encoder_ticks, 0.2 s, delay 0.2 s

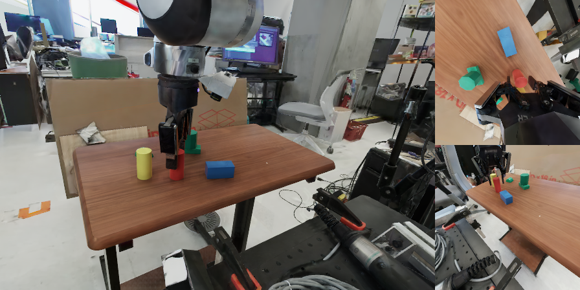R joints 2 24 12 -127 -9 151 -32, 528 150 45, -1 2 -100, -80 59 2, 49. Camera 116 310 274, 78 -49 -40, -50 -86 9
2072,2324,2190,598,1941,3769,1687,49

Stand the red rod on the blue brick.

2078,2321,2184,593,1917,3770,1705,48
